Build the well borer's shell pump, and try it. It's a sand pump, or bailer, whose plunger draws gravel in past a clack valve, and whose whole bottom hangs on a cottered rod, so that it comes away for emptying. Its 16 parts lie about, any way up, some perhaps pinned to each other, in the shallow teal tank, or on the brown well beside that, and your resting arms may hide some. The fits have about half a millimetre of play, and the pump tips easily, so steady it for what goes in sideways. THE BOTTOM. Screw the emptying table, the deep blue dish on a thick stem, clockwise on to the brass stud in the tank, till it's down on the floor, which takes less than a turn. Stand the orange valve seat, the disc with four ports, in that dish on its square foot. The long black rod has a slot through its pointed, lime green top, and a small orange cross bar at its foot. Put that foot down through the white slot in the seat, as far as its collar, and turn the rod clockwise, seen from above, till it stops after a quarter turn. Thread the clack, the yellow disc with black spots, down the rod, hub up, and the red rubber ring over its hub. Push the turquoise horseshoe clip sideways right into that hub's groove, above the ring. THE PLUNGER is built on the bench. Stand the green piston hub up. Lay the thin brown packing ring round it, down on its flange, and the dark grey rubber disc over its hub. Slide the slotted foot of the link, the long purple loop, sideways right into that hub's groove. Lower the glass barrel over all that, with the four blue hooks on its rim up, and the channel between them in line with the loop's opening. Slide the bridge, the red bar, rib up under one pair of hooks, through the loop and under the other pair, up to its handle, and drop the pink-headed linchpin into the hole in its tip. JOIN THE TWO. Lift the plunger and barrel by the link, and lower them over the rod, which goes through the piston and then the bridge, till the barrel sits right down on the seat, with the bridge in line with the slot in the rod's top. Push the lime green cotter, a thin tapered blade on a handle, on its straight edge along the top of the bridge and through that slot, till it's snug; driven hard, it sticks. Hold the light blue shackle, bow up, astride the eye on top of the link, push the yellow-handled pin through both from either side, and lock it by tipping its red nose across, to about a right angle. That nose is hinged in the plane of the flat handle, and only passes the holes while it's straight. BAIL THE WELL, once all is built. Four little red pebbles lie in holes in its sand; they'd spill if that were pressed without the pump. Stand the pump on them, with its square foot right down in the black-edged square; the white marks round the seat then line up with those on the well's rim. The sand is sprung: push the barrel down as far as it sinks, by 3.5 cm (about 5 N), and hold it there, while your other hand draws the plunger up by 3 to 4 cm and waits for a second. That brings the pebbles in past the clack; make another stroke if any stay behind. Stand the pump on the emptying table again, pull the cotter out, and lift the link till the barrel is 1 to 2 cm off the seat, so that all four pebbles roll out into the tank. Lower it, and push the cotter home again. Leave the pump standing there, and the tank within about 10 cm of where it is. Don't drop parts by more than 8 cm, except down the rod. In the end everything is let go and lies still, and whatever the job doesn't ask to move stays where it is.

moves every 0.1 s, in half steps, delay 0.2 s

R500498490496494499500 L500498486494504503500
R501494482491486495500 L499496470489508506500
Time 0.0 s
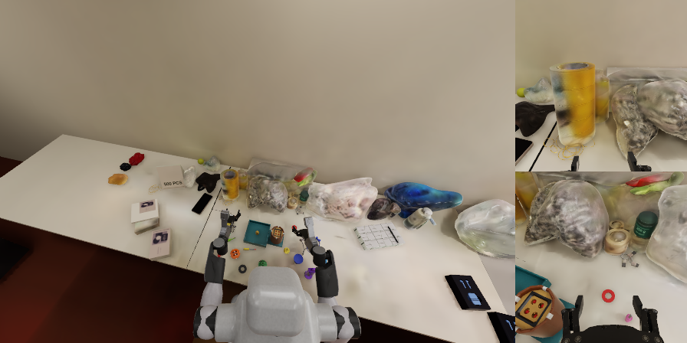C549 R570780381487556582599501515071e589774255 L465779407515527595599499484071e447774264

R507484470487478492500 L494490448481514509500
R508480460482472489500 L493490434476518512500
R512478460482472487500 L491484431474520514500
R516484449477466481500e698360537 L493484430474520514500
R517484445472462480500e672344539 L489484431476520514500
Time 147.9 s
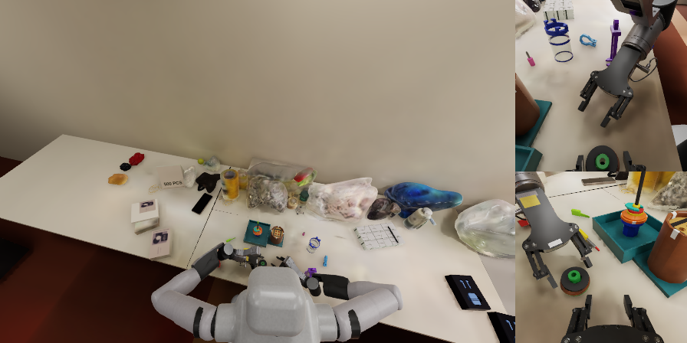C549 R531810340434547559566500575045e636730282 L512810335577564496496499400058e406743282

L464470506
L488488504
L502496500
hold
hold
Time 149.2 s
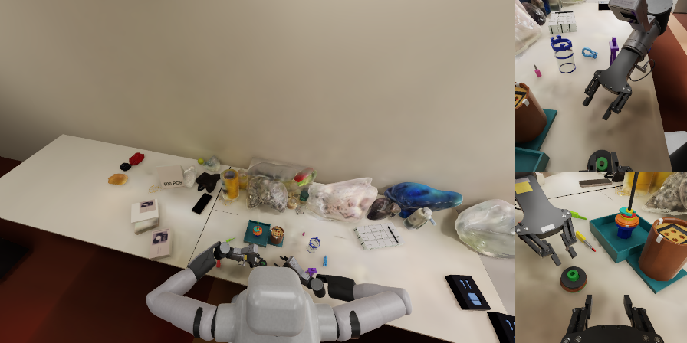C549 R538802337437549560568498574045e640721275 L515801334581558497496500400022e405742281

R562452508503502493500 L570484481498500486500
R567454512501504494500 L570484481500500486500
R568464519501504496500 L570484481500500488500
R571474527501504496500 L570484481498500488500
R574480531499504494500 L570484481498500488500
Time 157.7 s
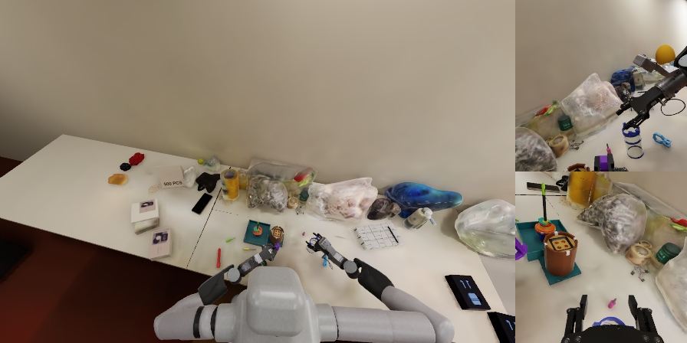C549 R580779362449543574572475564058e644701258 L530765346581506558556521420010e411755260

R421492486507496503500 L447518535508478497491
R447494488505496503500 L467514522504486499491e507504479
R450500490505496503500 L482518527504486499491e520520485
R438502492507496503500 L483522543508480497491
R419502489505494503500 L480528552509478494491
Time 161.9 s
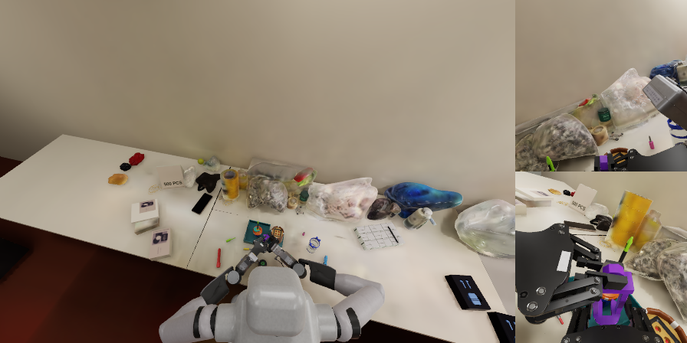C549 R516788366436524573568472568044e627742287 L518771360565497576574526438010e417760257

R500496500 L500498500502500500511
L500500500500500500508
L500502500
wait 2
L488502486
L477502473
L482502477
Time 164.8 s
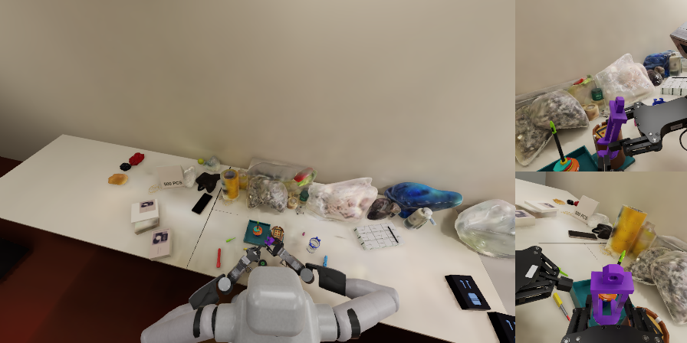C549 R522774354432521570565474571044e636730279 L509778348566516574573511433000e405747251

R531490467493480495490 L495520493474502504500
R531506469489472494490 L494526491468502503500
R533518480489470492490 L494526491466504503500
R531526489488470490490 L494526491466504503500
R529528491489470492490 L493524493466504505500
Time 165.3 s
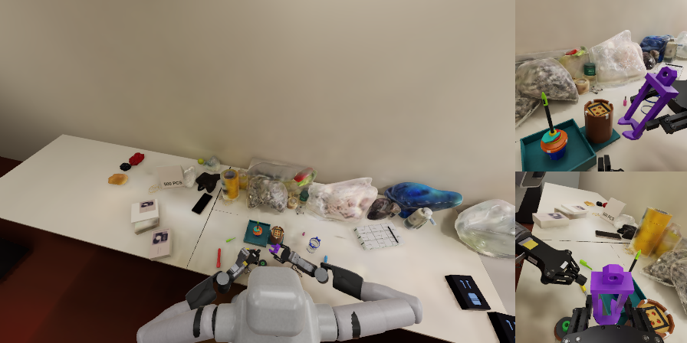C549 R529773343419530550546480587044e642717271 L508786345567538564571493430000e403744253

R527526492489470492490 L493526493466504505500
R527528492487472492490 L493524495468504503500
R523526492487472492490 L493526493466502503500
R517532491489470492490 L491528495466502505500
R513536492489470492490 L493526497466502503500
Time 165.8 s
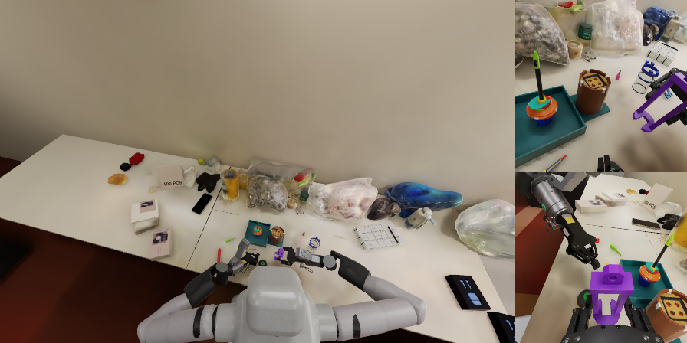C549 R535781338411541520518490598044e642717273 L506794341567559545569472433000e403745258

R489548496489478492490 L494524499468502503500
R468558501491488493490 L494522501472502502500
R465550494493490495490e478548528 L494516503480502501500
R463548494495496495490e479546520 L494516501480500503500
R453550499 L495518497478500503500
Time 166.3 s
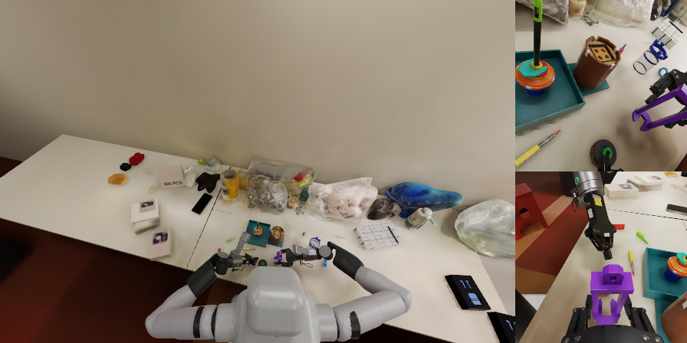C549 R532792336412548501500498600044e638725281 L505801339566571525568457441000e406749264

R451548496498502498490 L498516498480502501500
R469532495 L498510502488500500500e495490531
R473522494 L496518499480500503500e496488541
R471522499 L489530492471504507500
R477516494 L494518501480502503500
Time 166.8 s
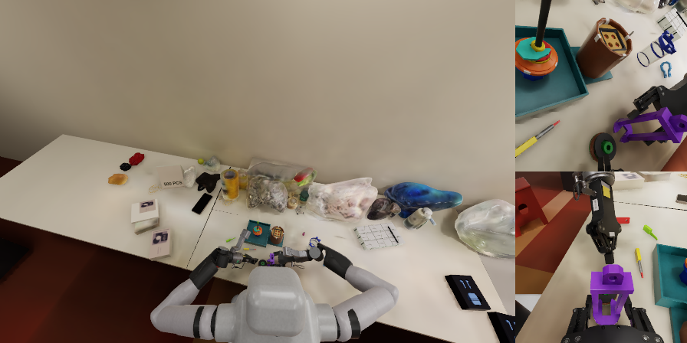C549 R523801337413550502501499600044e633733285 L504805337565576510569448450000e409751270

R491510493 L498516500482502501500
R499506496 L497520494476502502500e499486545
R499506496 L495520497478500503500e496478549
R499506496 L488514504491502506500
R499506496 L494510501490502504500
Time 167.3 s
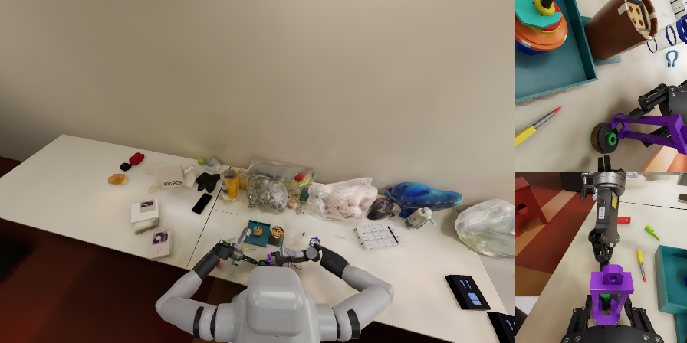C549 R521802337413549501501499600044e632735287 L503810335563577493569440461000e411751278

R500504498 L497512496486502502500
R502504498 L499514496484502501500e498478537
R502504498 L497514496484500501500e495472541
L488514502488500504500
L494508501494500503500
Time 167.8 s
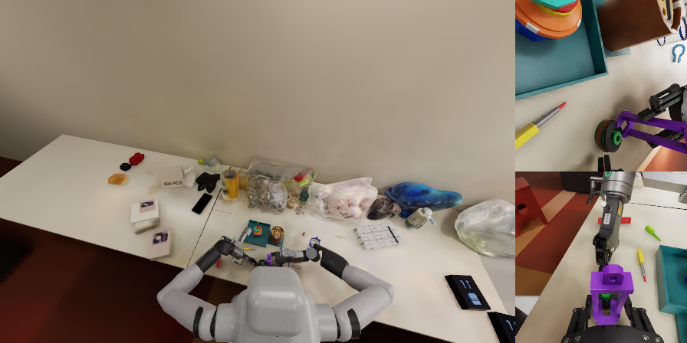C549 R520802337413549501501499600044e632735287 L503813334562576482569436467000e411748285

hold
hold
hold
R500502498 L504508499
R498502498 L506514499
R496500501 L506516499
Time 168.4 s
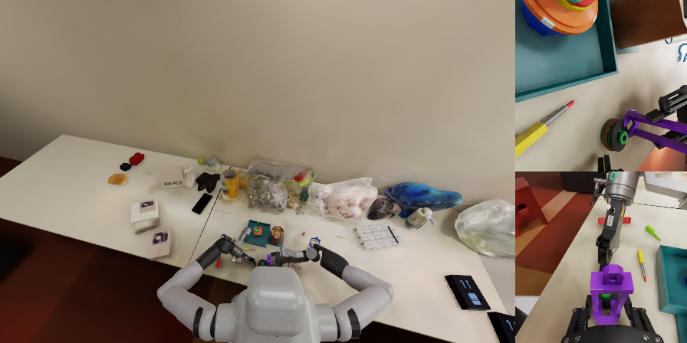C549 R520802336413549501501499600044e632735287 L502815334561577481570436468000e411746288

R494500499500500498490 L506514497e495480521
L508512497e492472528
L502510502
L504506501
L504504501
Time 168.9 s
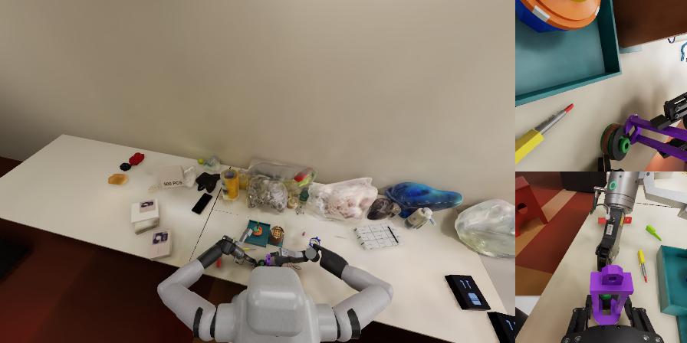C549 R520802336413550501501499600044e631735287 L504818334561576480570436469000e411744291

Le500490512
Le498490511
hold
hold
hold
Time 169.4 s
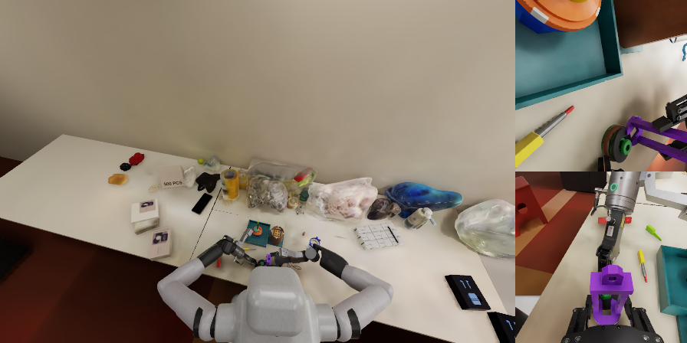C549 R520802336413550501501499600044e631735287 L504818334561577480570436468000e410743292

R496500501498496498490
R490500502495494497490
R488500500
R488500500
R488496500
R486496500
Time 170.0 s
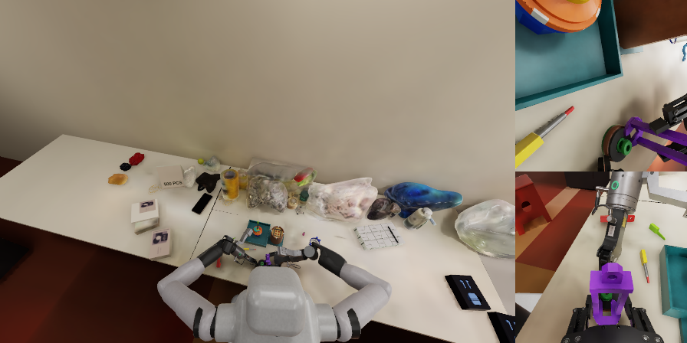C549 R519803337414551498499501600044e630736289 L504818334561577481570436468000e410743292

R486498498
R486496498
R489496498
R493498497
R493498497
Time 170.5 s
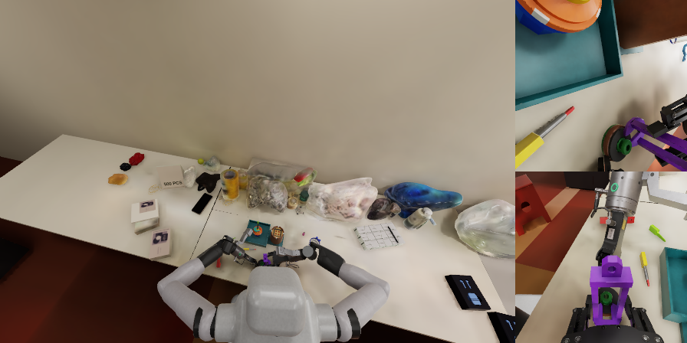C549 R517803337414551498499501600044e629736289 L504818334561577481570436469000e410743292

R493498497
R495498497
R495498497
R495498497
R495498497
R495498497
R495498497
R495498497
R495498497
R495498497
R502498498
R508498499
R510498498
R512500502
R515500504
R517500503
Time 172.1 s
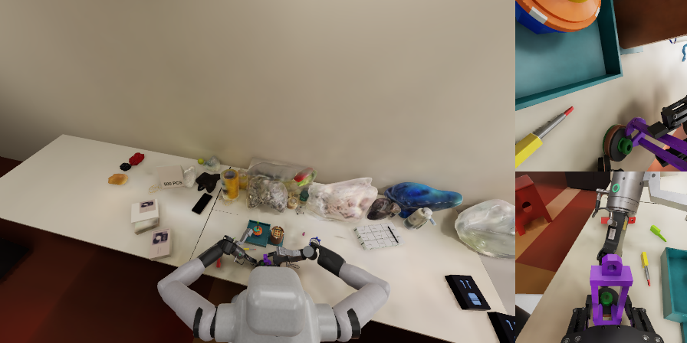C549 R518803336414551498498501600044e630736289 L505818334562576481570436469000e411743292

R511500504
R507500505
R505500505
R505500505
R505500505
R505500503
R505500503
R503500504
hold
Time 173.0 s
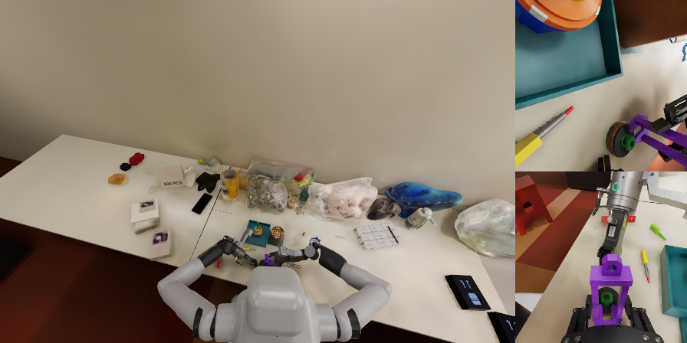C549 R519803336414551498498501600044e630736288 L505818334561576481570436469000e411743292

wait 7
R502500502501500506490 L502500500
R504500501500500512490 L504500499
R504502497500500514490 L508498499
R502500498501500516490 L510498498e499482520
R501500496501498516490 L510498498e498476523
R501500496501498516490 L504498501
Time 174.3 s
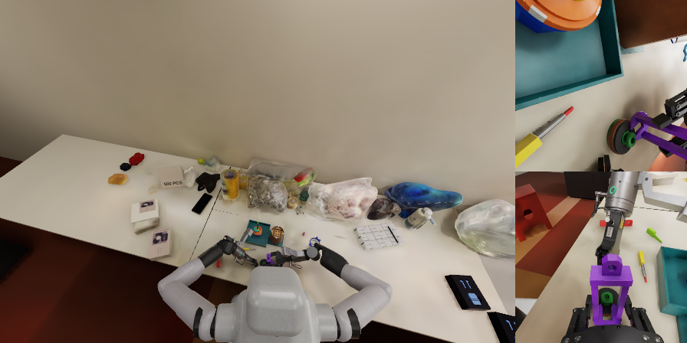C549 R521803337410543499499500600044e630736287 L506818333562576481570435469000e411743293

R497500496500500510490 L504498499
R495498497 L504498499
R495498497 L504498499
R495498497 L504498499
R493498497 L504498499
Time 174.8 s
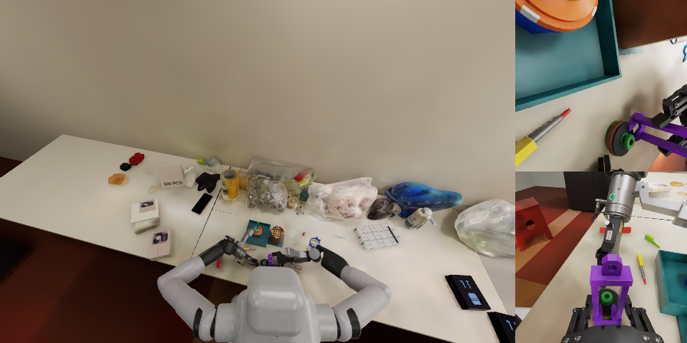C549 R522803337407537499498500600044e630738287 L506818334561577481570436469000e410740295

R493498497
R495498497
R495498497
R495498497
R493498497
R493498497
R495498497
R495498497
R493498497500498502490
R494498499500496502490
R494498501
R492498501500496502490
R494498501
R494498499
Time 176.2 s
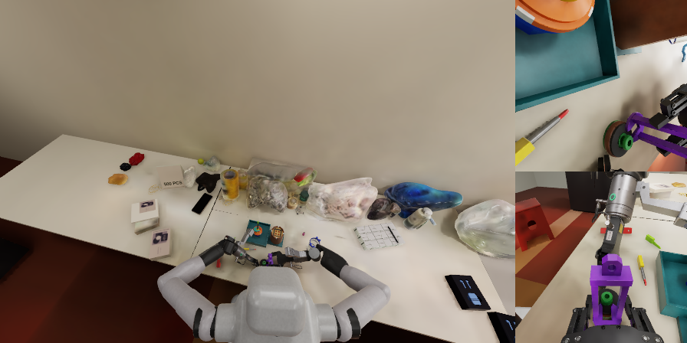C549 R522803337407536497497500600044e629739287 L506818334561576481570436469000e410740295

R496498499
R496498499
R496498499
R496498499
R496498499
R496498499
R496498499
R496498499
R496498499
R496498499
R496498499
R498498498
R498496500500502500490
R496496501
R494496499
R493496497
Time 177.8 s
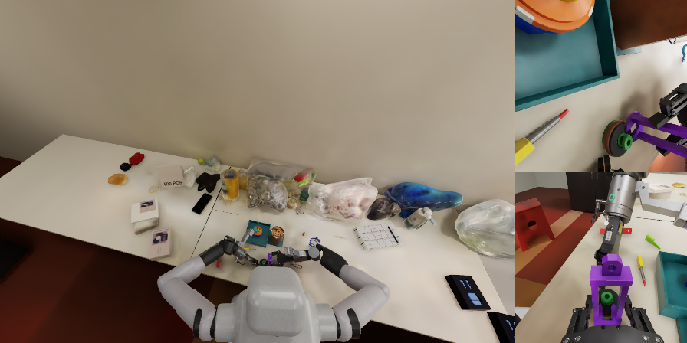C549 R522803338407537497497500600044e629739288 L506818334561576481570436469000e410740295

R495496497
R495496497
R495496497
R495496497
R495498497
R495498497
R497498496
R498498498
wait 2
R496498501
R494496503498498500490
R494496503
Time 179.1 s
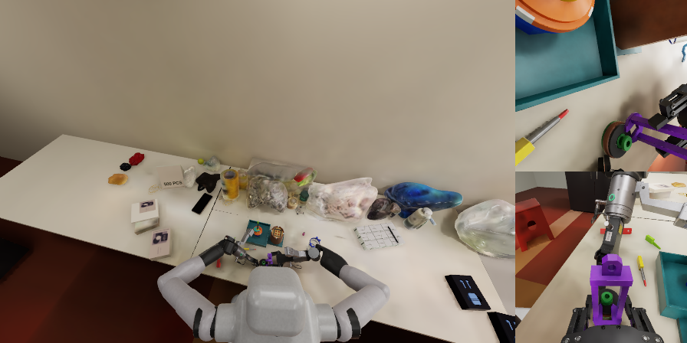C549 R521803337407536497497500600044e629739288 L506818334561576481570436469000e410740295

R495498505
R493498505
R493498505
R493498505
R492498503
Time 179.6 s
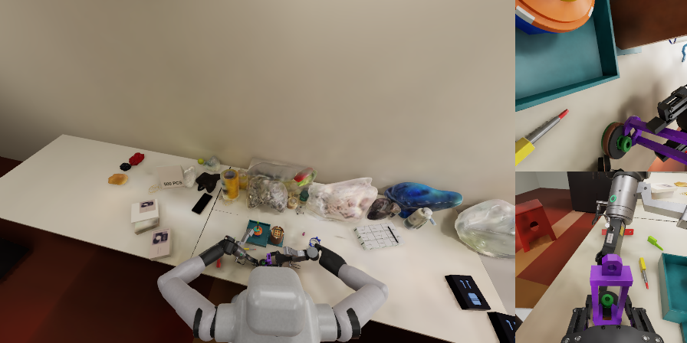C549 R519803337407536496496501600044e628739289 L506818334561576481570436469000e410740295

R494498503
R496498503
R498498502
hold
hold
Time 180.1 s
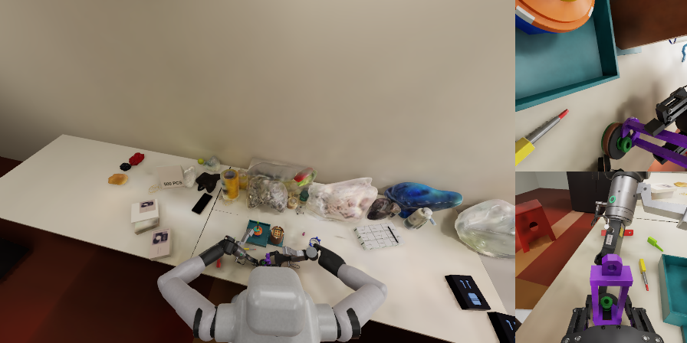C549 R518803338407536496496501600044e627740289 L506818334561576481570436469000e410740295

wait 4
R492500501
R486500500
R481498497
R481498495
R487500496
R489500498500498498490
R488500498
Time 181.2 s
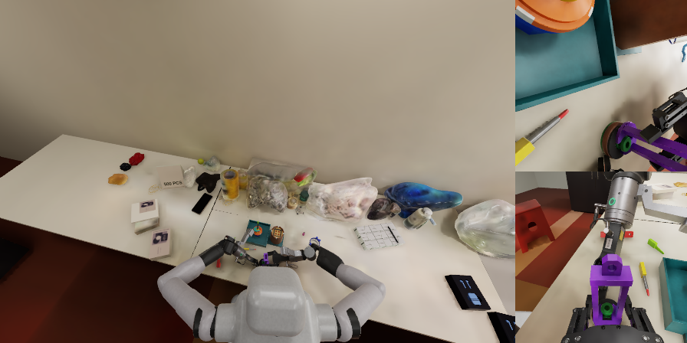C549 R515803337407537496496501600044e627741290 L506818334561576481570436469000e410740295

R489500498
R491500497
R492500499
R490500500
R490500500
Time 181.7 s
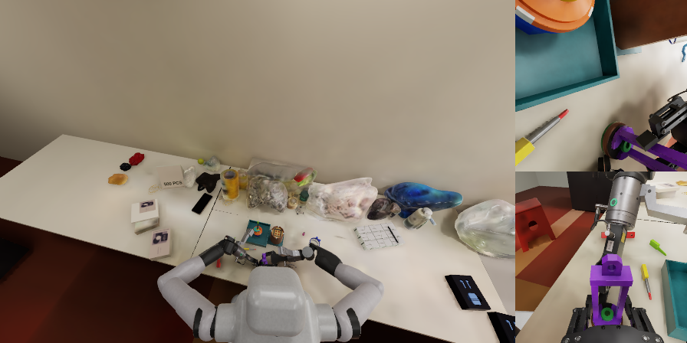C549 R513803337407538496496501600044e626741291 L506818334561576481570436469000e410740295

R491500497
R493500495
R495500495
R495500495
R495500495
R495500495
R497500494
R497500494
R497500494
R497500496
R497500496
R497500496
hold
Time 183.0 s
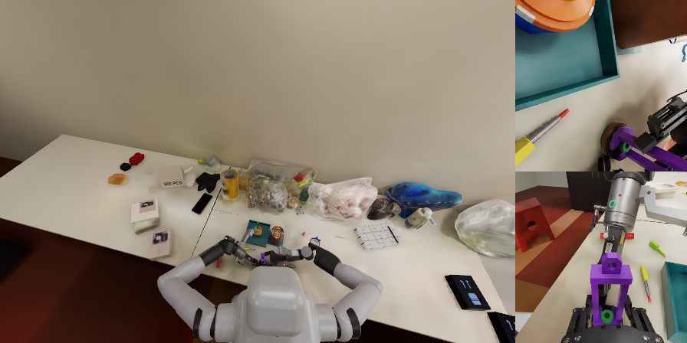C549 R512803338407537496496501600044e625742291 L506818334561577481570436469000e410740295

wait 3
R496500499499500508490
R494498499501500516490
R496502503500502510490
R501502504
R503502504
R503502504
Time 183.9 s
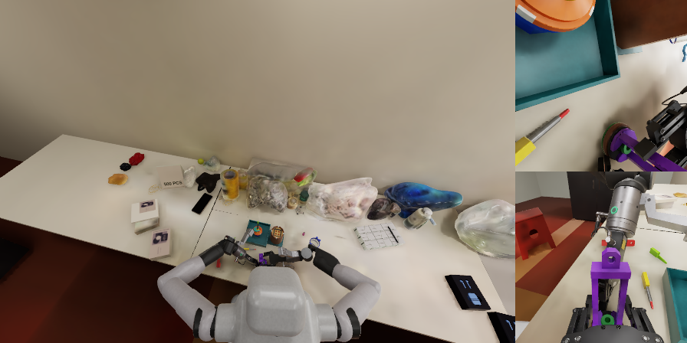C549 R510802337405531496496501600044e623745291 L506818334561577481570436469000e410740295

R503502504
R503502504
R503502504
R503502504
R503502504
R503502504
R503502504
R503502504
R503502504
R500500502499502516490
R496500501497504533490
R498506502497504521490
R501508504
R503504506
R505504505
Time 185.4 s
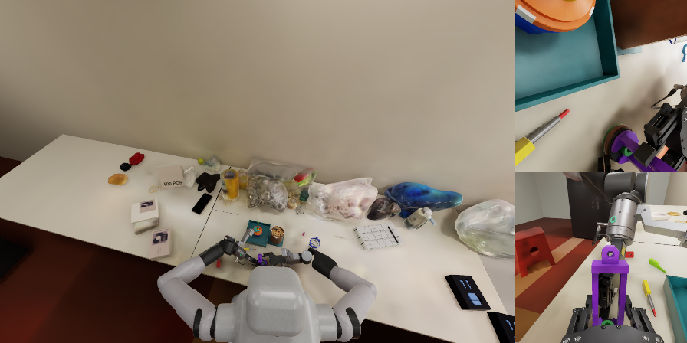C549 R509802336401516496497501600044e621748290 L506818334561577481570436469000e410740295

R505504505
R505504505
R505504505
R503504506
R503502506
R503502506
R503502504
R503502504
R503502504
R503502504 L496500499
R500500502 L492500499
L486496500
L480492501e486476504
R504500501500500500518 L469482507e481464505
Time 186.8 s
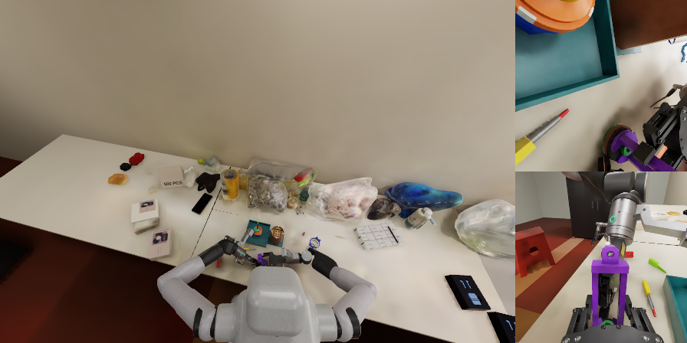C549 R509802337401517497497501600044e621748290 L506817333562576480569435469000e409739295

R504500501500500500518 L459474513
R518498501500500500513 L458470513
R529494501 L461472510
R525494504 L473482510
R521490505 L485494506e493474507
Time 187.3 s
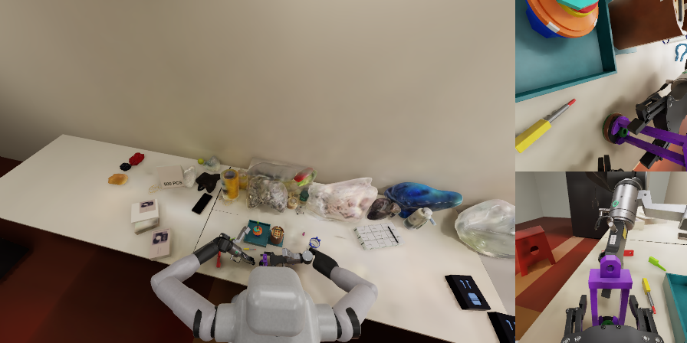C549 R512802336402517496497502600061e622747289 L499811335562576480569435469000e406733295

R521490503 L492500501e496476511
R521492505 L488504502
R517492503 L492502501
R517492503 L492504501
R517492503 L492504503
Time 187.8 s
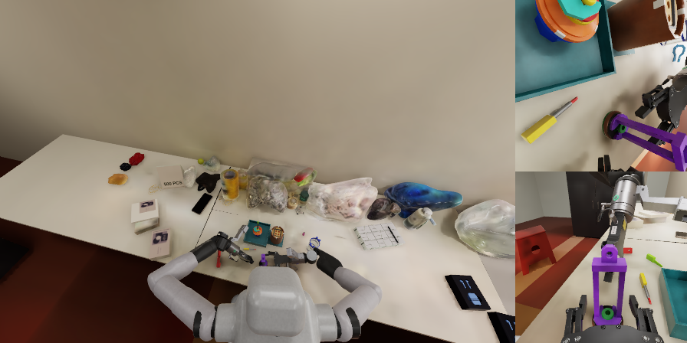C549 R517801337402517496497502600061e624745288 L498809335562576480569435469000e404729296

R515492504 L494504501e498482511
R513492504 L496502501e498480512
R509494503 L494500503
R503496504
R500496502
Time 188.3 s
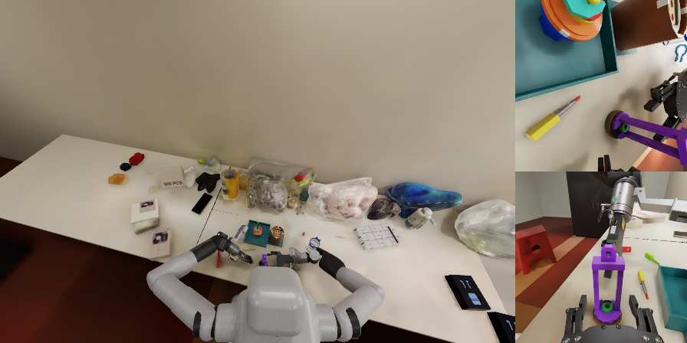C549 R520801337402518496497502600061e626744287 L497810336561576481570436468000e404727297

R500496502
R500494502
R501494504
R500496502
hold
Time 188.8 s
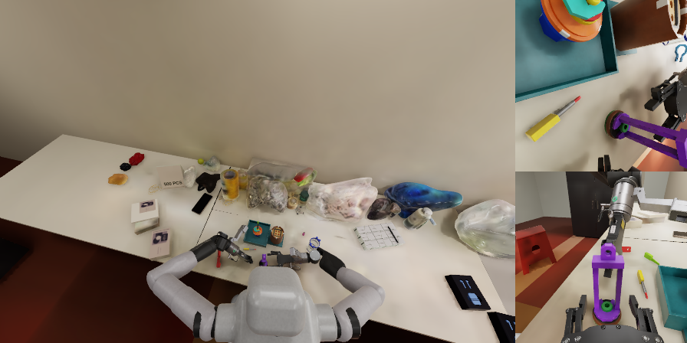C549 R521800337402517497497502600061e626744287 L497810336561576481570436469000e404727297

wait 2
R502486512506506499510
R503476522512512498510
R511466531518520497506
R518460536520528497500
R523468531514534500500
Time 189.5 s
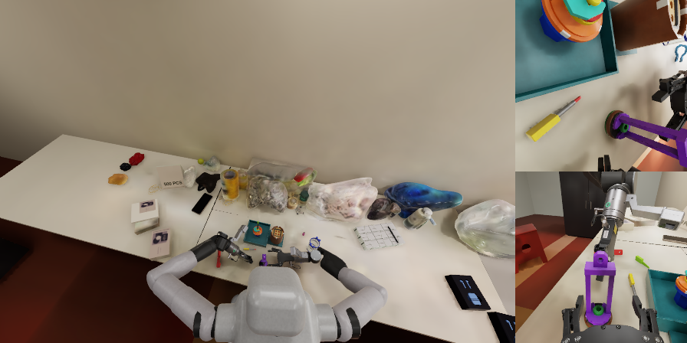C549 R521796342402518507506493600070e629741285 L497810336561576481570436469000e404727297

R526482524508536501500
R529500516504536501500
R529508514501536504500
R530514511499536506500
R530514511499538506500
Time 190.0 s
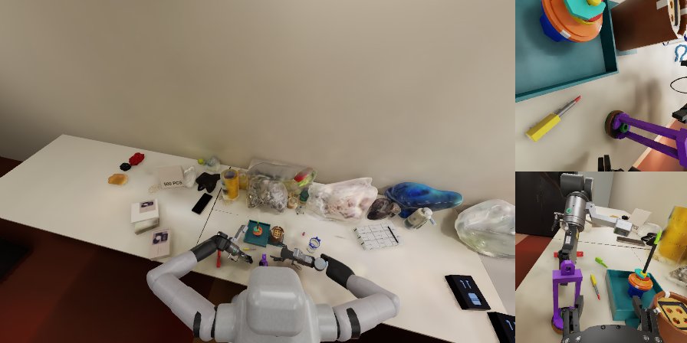C549 R529791351410515541539485591070e634737277 L497810336561576481570436469000e404727297

R530516511497538507500
R526514510497536507500
R526514512499536506500
R524512510499536506500e489526471
R526512510497538507500e485530472
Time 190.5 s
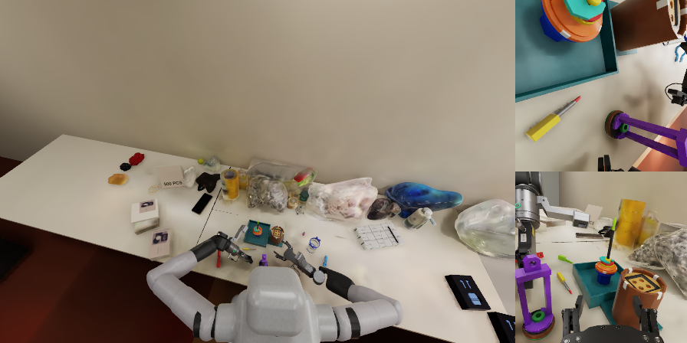C549 R537794356430510570569488571070e634739271 L497810336561576481570436469000e404727297

R526512512497538507500
R524512512499536506500
R525512514499538508500
R524514512499538508500
R524514512499536506500
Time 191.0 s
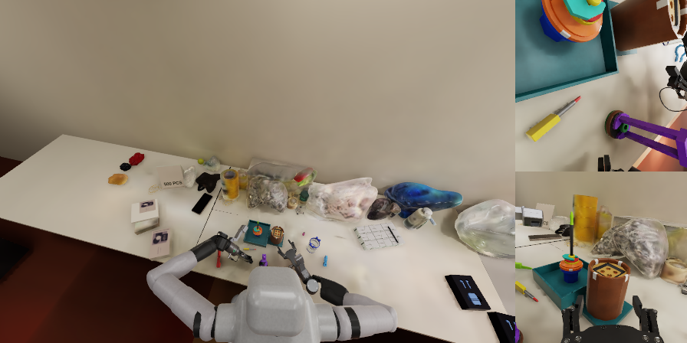C549 R546796361458507591590493542070e629747266 L497810336561576481570436469000e404727297

R527514514497538507500
R529512514499538506500
R528510510499538506500
R529512505497538507500
R530510497495538507500e451542471
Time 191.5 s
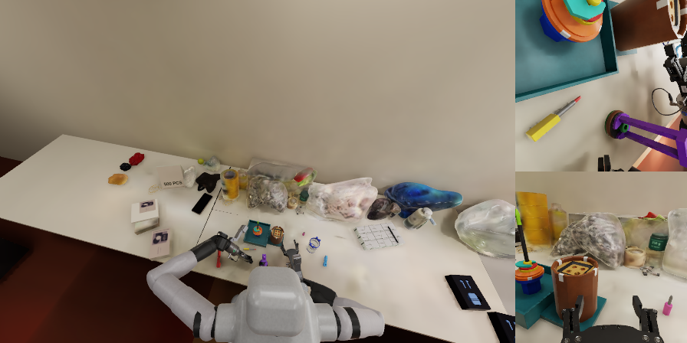C549 R555799365492507599600498508070e620757263 L497810336561576481570436469000e404727297

R533510493495538505500e447540462
R538510486493538505500
R538510482493538505500
R537508478493538505500e438532455
R537508476491538506500e429532447
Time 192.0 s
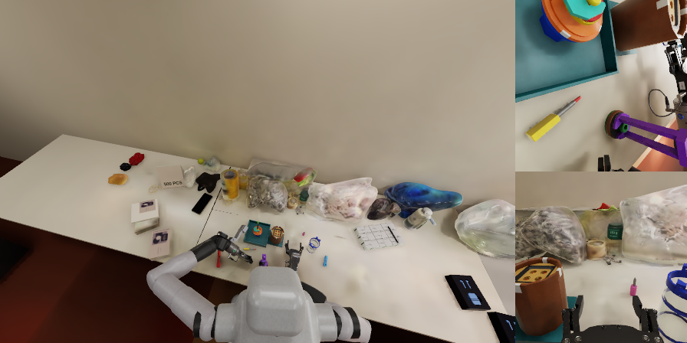C549 R565801364527512596596501473070e608766257 L497810336561576481570436469000e404727297

R544514471489540508500
R542508473491540506500
R535506478492536503500e428520469
R527506481495530505500e421516462
R525512480493524505500
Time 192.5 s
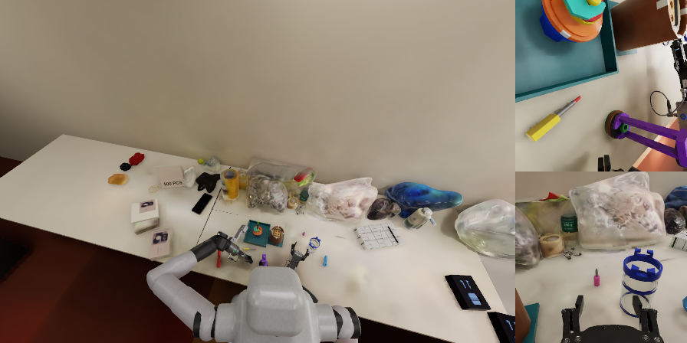C549 R575801358556519581582501443070e594772250 L497810336561576481570436469000e404727297

R514508488494514503500
R513504492498512500500e452504477
R513502490498512500500e443502473
R514510486494514503500
R512506488496514503500
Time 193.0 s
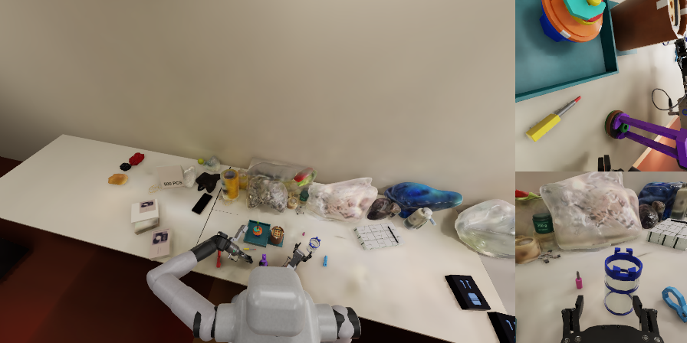C549 R580802356567522571572501431070e581774244 L497810336561576481570436469000e404727297

R513504492496512503500e449500486
R511500494496512501500e443498483
R508506489496510503500
R503504493
R501502496
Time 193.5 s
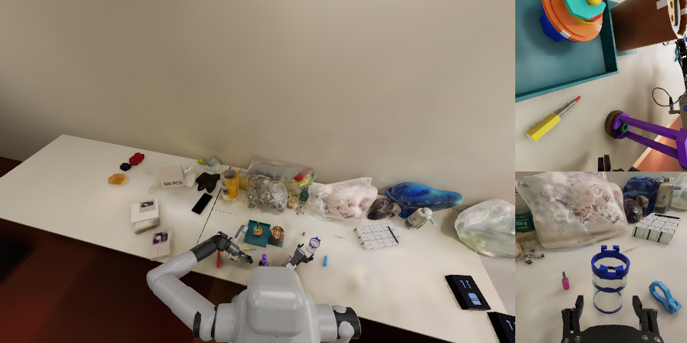C549 R583803354573525563565500424070e571774242 L497810336561576481570436469000e404727297

hold
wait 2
R507504507
R517506516
R531510527
R540512536e495504519
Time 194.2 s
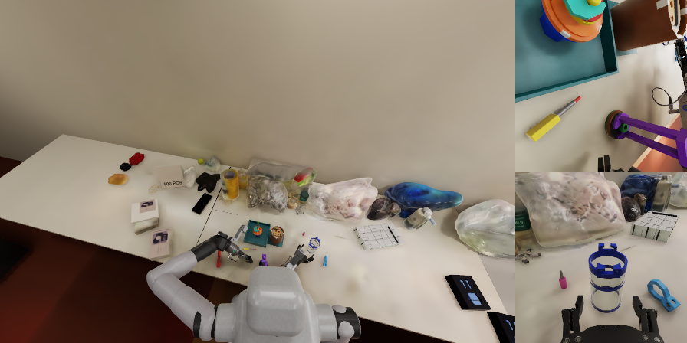C549 R585804354573526563565500424070e570774242 L497810336561576481570436469000e404727297

R540512534e493504517
R535512527
R524508521
R519502515
R509500509500500498482
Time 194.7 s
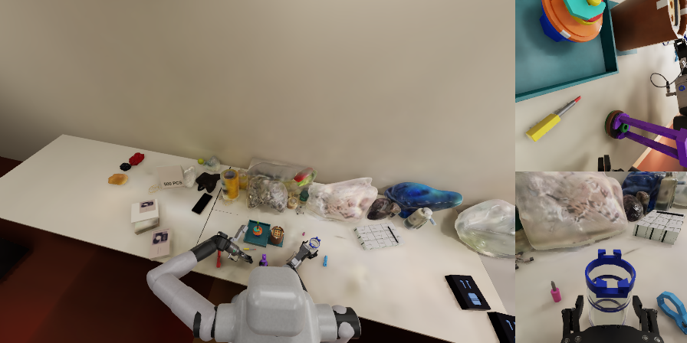C549 R593807362573526563565500424070e571775246 L497810336561576481570436469000e404727297

R505500503500500498482
R500500502500500500489
R500500502500500500491
R500500502500500500491
R500500502500500500491
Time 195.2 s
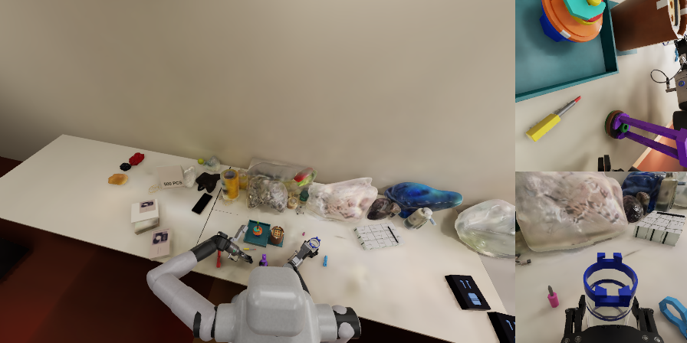C549 R594807363574526563565500424062e571775247 L497810336561576481570436469000e404727297

R500484502
R500468500
R502444500
R502430500
R500452500
R498482500
hold
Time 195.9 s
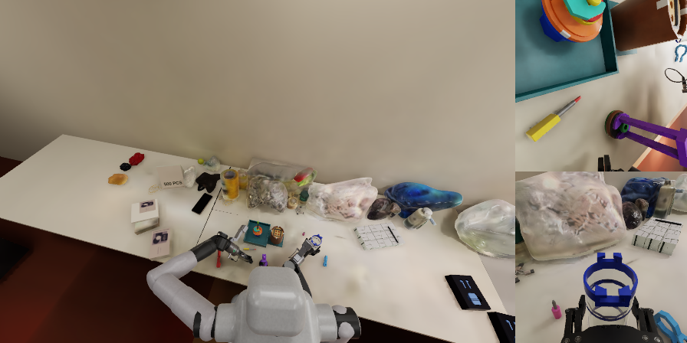C549 R594796363574526563565500424062e572775246 L497810336561576481570436469000e404727297

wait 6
R489486508502492500490
R479472518504484499490
R464456530506472499490
R455444538508464499490
R452438540510462498490
